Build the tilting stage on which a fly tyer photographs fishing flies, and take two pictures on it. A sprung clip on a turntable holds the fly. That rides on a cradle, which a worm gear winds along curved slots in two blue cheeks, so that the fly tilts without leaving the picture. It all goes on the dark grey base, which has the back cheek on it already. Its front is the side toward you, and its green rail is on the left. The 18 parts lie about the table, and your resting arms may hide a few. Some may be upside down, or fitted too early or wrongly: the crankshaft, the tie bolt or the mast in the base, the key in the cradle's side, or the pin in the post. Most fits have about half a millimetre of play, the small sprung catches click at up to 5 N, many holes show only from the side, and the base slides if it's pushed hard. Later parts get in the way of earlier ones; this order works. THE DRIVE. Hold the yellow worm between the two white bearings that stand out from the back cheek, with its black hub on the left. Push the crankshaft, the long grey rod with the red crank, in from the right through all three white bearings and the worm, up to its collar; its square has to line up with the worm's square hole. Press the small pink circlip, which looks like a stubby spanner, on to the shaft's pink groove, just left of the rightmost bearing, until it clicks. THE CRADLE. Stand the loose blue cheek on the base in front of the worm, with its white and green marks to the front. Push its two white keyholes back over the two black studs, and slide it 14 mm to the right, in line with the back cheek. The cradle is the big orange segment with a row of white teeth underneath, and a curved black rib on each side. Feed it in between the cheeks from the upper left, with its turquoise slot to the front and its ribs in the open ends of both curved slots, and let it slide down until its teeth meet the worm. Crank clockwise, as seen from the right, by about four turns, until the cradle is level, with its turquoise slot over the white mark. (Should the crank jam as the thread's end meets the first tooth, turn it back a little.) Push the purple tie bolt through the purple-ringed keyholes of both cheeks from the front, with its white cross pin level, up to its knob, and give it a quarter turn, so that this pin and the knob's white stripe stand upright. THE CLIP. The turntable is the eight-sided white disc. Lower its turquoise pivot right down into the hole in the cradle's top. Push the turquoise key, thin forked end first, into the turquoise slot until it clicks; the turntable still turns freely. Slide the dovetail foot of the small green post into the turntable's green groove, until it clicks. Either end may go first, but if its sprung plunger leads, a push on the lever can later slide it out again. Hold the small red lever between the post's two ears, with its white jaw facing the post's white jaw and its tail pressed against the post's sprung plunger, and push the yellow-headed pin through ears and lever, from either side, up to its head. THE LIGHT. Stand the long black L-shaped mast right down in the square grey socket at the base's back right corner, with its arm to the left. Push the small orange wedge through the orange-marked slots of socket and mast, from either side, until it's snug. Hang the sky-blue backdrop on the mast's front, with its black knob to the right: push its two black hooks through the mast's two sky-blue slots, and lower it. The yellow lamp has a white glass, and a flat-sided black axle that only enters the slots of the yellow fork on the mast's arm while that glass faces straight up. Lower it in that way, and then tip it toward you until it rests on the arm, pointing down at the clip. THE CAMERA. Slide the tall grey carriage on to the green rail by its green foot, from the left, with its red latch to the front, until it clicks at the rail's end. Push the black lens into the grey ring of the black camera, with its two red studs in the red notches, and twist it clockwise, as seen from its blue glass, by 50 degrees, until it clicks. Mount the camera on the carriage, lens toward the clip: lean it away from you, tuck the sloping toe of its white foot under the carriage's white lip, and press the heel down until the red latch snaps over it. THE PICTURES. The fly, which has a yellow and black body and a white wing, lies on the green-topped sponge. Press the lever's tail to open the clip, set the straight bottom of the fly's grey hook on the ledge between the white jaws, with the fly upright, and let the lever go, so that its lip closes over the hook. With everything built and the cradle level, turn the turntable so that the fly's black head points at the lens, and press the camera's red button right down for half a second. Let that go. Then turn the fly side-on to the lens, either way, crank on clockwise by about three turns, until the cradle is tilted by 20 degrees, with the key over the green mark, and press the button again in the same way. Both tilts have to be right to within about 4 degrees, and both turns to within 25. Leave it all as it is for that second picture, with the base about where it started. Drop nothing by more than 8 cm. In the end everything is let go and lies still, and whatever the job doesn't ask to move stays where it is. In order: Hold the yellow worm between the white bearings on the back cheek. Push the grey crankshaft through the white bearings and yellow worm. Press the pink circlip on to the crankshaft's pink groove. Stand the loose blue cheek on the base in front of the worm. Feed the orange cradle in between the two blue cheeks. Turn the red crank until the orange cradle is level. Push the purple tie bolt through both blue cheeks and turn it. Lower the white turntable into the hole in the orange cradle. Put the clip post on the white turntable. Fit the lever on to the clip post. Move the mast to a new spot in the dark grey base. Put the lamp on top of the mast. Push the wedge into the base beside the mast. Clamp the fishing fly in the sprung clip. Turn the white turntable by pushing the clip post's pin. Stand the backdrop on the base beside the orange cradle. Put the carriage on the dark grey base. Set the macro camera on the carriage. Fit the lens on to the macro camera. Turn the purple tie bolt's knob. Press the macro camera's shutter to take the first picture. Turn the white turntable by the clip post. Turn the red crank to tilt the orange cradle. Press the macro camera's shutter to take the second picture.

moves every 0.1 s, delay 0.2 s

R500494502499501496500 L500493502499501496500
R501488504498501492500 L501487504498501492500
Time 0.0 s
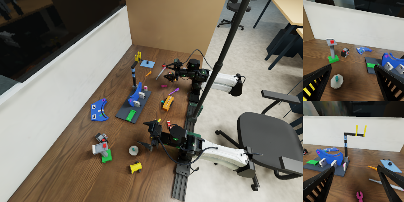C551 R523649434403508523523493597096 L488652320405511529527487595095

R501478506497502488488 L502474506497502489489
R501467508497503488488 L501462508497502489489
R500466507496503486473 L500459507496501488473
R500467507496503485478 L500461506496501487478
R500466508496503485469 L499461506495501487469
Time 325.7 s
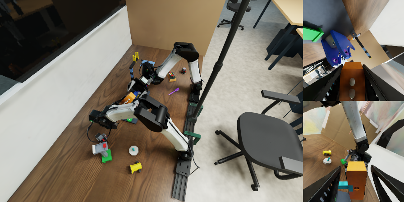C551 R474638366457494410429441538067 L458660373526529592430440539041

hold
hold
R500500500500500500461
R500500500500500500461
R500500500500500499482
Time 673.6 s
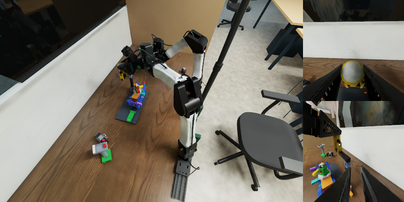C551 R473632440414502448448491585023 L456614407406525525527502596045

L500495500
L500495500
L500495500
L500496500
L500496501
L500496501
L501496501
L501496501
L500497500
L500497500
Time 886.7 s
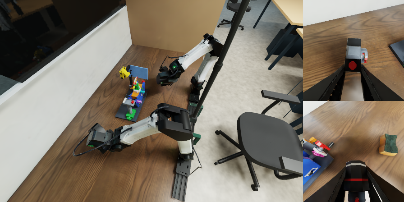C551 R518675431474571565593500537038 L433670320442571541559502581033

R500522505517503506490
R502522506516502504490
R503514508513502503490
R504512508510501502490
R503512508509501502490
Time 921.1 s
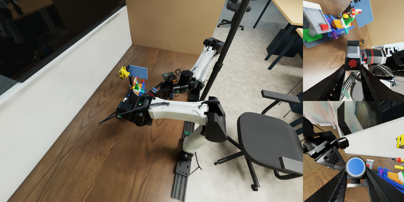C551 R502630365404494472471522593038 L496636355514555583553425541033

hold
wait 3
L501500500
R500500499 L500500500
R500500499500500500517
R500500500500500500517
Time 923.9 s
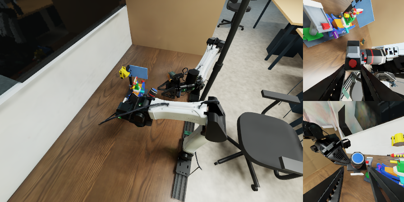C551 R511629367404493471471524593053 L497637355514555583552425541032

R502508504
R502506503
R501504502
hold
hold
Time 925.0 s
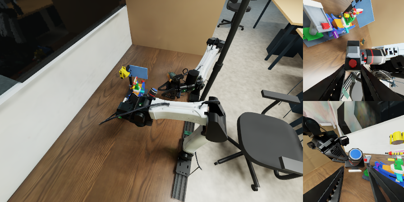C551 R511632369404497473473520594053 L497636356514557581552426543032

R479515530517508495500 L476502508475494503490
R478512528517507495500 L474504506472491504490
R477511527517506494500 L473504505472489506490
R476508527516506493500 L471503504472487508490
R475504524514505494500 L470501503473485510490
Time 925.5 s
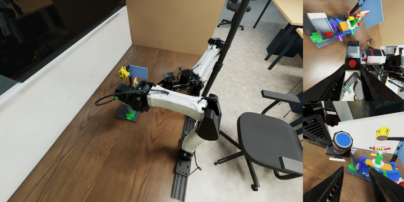C551 R503644384402514489489498599053 L491633362508575565555442560032

R475504522513504494500 L468500503474483512490
R477505518510502494500 L467497502475482514490
R480504515508501495500 L466496502477480516490
R485498507504500498500 L464495501479479518490
R489494501 L463494500481478519490
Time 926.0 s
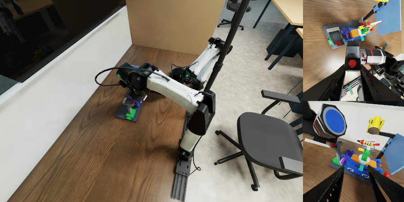C551 R496651395404527501496480598053 L484630367489589544552467579032

R491493499 L462495500483477521490
R492493499 L462497500485477523490
R492493499 L465503498488478522490
R492493499 L468508495489480521490
R494494499 L476512490489484515490
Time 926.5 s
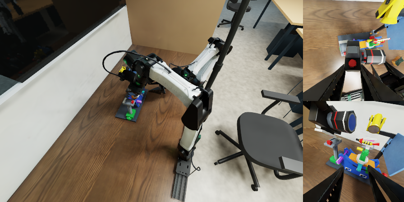C551 R495651395404528502495478597053 L477627372463589528540488591033

R497497500 L482513487490487511490
L483509489492489510490
L485508489493491509490
L488505490494492508490
L488503490494494508490
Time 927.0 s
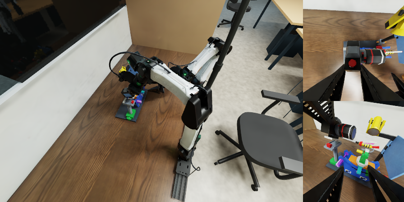C551 R494649395404527501495479598053 L473633372453586520531495595033

L489503491495494508490
L489503491495495507490
L490500490495495507490
L490496491495495507490
L490494491496495507490
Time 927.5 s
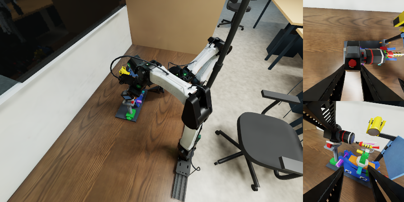C551 R494649395404527501495479598053 L472637372453586518530497595033

L490494490495495507490
L491494490495495507490
L490494490495495507490
L491494491496496507490
L493495493497497505490
L495496495498498504490
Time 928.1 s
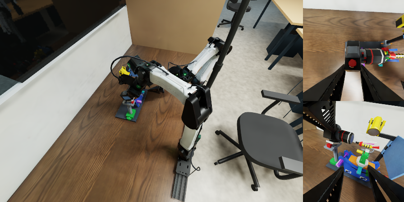C551 R494649395404527501495479598053 L471637371450585515528499596033

L497497496498498503490
L499498498
hold
hold
hold
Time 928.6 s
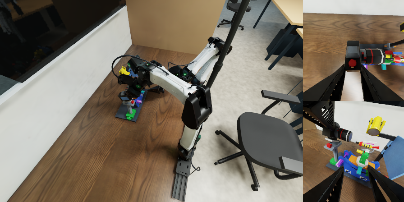C551 R494649395404527501495479598053 L470636370446583512526503597033

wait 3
L500502500
L500503500
L500504500
L499505500501500499490
L499504499
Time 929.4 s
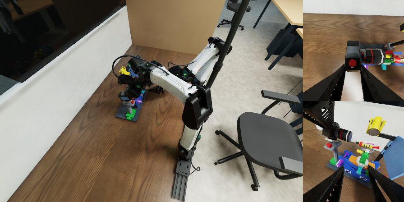C551 R494649395404527501495479598053 L470636370446583512525503597033

L499504499
L499503500
L499503500
L499504500
L499504500
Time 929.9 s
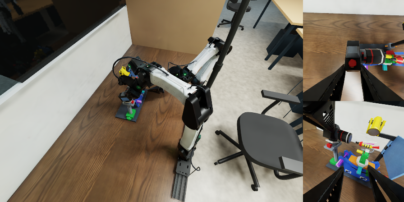C551 R494649395404527501495479598053 L470638370446583512525503597033

L500503500
L500502500
L500502499
L500502499
hold
hold
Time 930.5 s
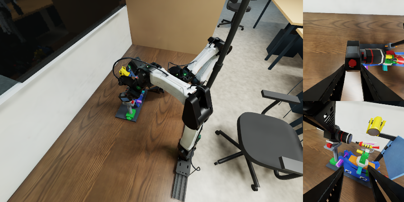C551 R494649395404527501495479598053 L470638370446583512526502597033

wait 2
L498500500
L498500500
L497501500
L496501500
L496501500501500500490
L497501501501500501490
L499502500501500502490
L500502500500500503490
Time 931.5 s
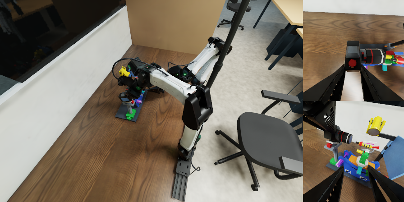C551 R494649395404527501495479598053 L469639370446583513525501597033

L501502500500500504490
L501503500500500505490
L502503498500500506490
L503503499499500507490
L503503499499500507490
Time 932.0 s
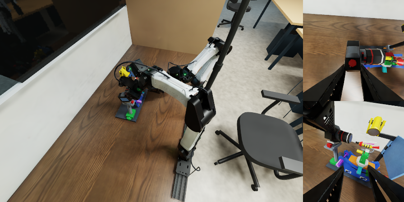C551 R494649395404527501495479598053 L469639370442580516525498597033

L503503499499500507490
L502503499498500505490
L501502499497500503490
L500502500497500502490
L500502500497500501490
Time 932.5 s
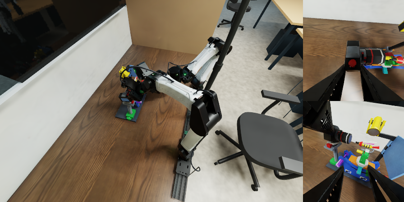C551 R494649395404527501495479598053 L470640370437575518525498597033

L500502500497500501490
hold
hold
hold
hold
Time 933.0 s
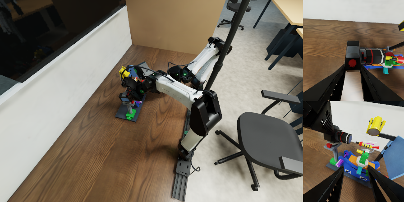C551 R494649395404527501495479598053 L471640370436575517525500597033

L499502500
L500502500501499501490
L501502500502500503490
L502503499502500505490
L504502499502500505490
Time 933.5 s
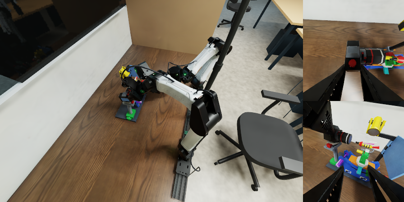C551 R494649395404527501495479598053 L470640370434574517525501597033

L503502499502499506490
L503502499502499506490
L503502499502500506490
L503502499502500505490
L503502498502500505490
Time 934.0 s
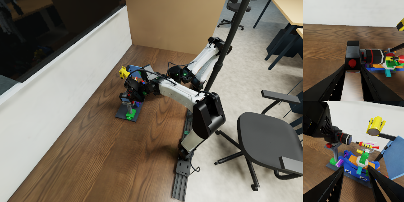C551 R494649395404527501495479598053 L471641370428567517525502597033

L503502498502500505490
L503502498502500504490
L503502498502500504490
L503502498502500504490
L503502498502500505490
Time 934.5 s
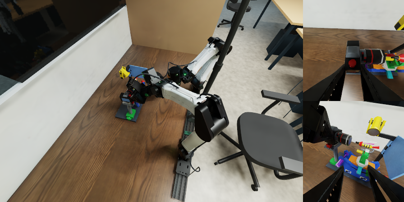C551 R494649395404527501495479598053 L472642370423561518525502597033

L503502498502500505490
L503502498502500504490
L503502498502500504490
L503502499502500504490
L502502499502500503490
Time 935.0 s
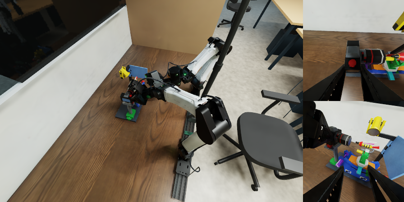C551 R494649395404527501495479598053 L473643369419555519524502597033

L501502499
L501502499
L501502499
L501502499
L501502499
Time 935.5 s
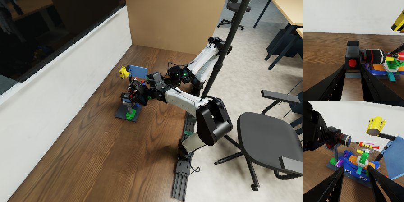C551 R494649395404527501495479598053 L474643369417552520524502597033

hold
hold
hold
hold
hold
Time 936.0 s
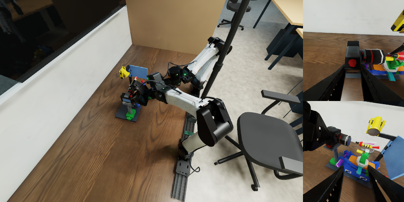C551 R494649395404527501495479598053 L474643369417552520524501597033

hold
L501502501
L500501500
L500500500
L500500500500500500514
L501500501500501500511
L501500501500501500507
L500498501
L500497501
L500497501
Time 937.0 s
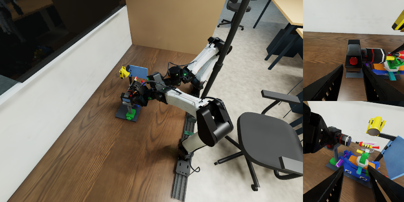C551 R494649395404527501495479598053 L474643369417552520524501597043

L505494500
L509492499
L516489496
L521487495
L520485494
L517484493501497501500
L509488495501497502500
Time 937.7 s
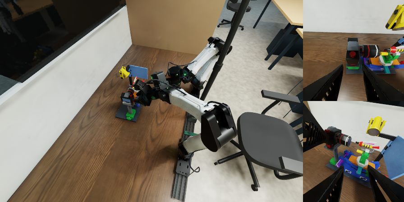C551 R494649395404527501495479598053 L481640367418553522527501596043

L502489498501497502500
L499492499501497502500
L499493500
L499493500
L499493500
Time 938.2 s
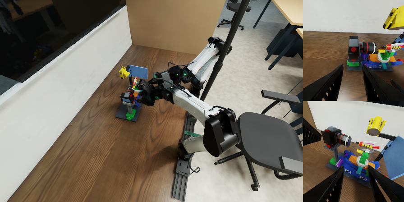C551 R494649395404527501495479598053 L483638366418553521525500597043

L499494500
L499495501
L499498501
hold
hold
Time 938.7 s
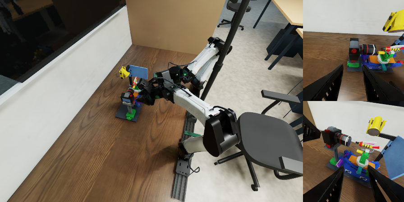C551 R494649395404527501495479598053 L483637366417551520524500597043

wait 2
L496499501497501496500
L492496502496501492500
L488492507495502486475
L484492507494502482475
R496506493501503499500 L482490510496502479470
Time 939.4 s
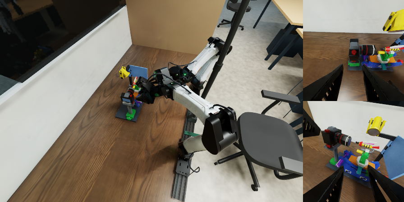C551 R494649395404527501495479598053 L482634366420558517524505597030

R491512487502507497500 L482488511497502477481
R490519478504512497487 L484492512499501478500
R491520474504517498487 L486496512501501480500
R495513483503517500494 L492502509502501485500
R500511488503518502493 L495508507502501489500
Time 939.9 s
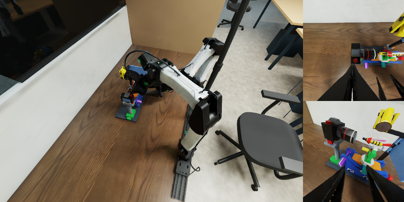C551 R490657387406533507498473596041 L475627368440579509525508597000

R505510488503517504493 L498512504502501491500
R508513485504516503500 L497514502501500492500
R508510490503514503500 L497513500500500493500
R504506494502513505500 L497514500500500495500
R502505496502511505500 L497515500501499496500
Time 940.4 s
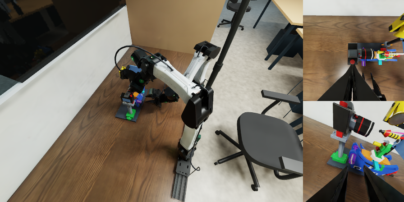C551 R491664379408532524512466593035 L474629370447584510526505596000

R502507496503510504500 L497517499500499497500
R502504496502508504500 L497519498500499497500
R500502498501506504500 L498518496499499496500
R499502501501505504500 L498514496499499497500
R497502501501505503500 L498512496500499497500
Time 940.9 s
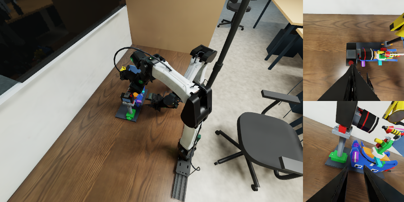C551 R490667378410529533521462590035 L473631371448585511526504596000

R496502502501505503500 L498512496500499497500
R496501502501504502500 L498512496500499497500
R499501503501503502500 L498511496500499497500
R500499502501503502500 L499508497
R501499503501503502500 L500505499
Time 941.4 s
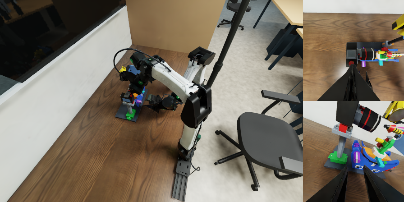C551 R488668377410527535524463590035 L473633370449585510526504597000

R501500503502502501500 L500503500
R501500503
R501500502
R501501502
hold
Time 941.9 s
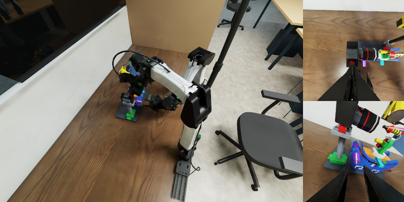C551 R488667378410526536525462589035 L473634370450586510526503597000

hold
hold
R495502503499501501500
R489503506498501502500
R485505509
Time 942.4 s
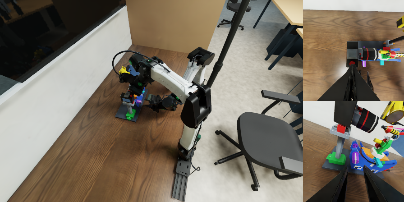C551 R488667378410525537527463589035 L473634370450586510526503597000

R485506509
R487505504
R488503500
R488502498
R488502499
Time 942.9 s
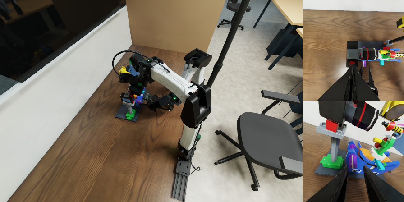C551 R483669382411523540530463588035 L473634370450586510526503597000

R488502499
R488502500
R490501499
R492501498
R494500496
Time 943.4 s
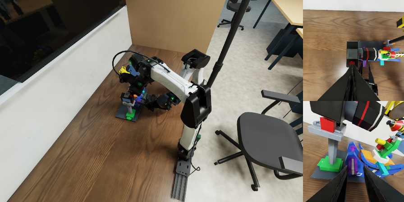C551 R480670383411523540530463588035 L473634370450586510526503597000

R495500496
R496500497
R496500497
R497500497499499500495
R498500498499499501495
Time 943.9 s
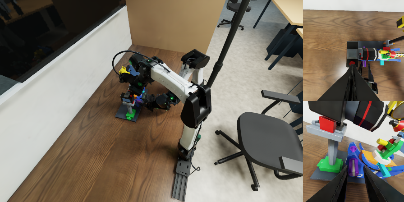C551 R479670383411524539529463588035 L473634370450586510526503597000

R499500499499500500495
hold
hold
hold
hold
